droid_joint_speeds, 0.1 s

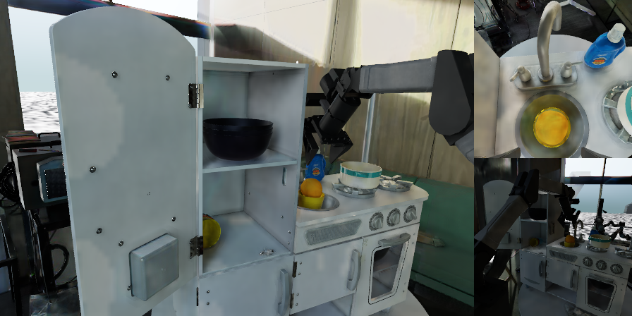R joints -19 135 133 -48 -1 -2, 546 -186 130, 61 -19 -77, -29 -96 1, 74. Camera 45 476 323, 78 -58 -23, -59 -81 3

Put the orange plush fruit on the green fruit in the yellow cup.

[-0.01, 0.03, 0.13, -0.19, 0.00, 0.01, 0.00]
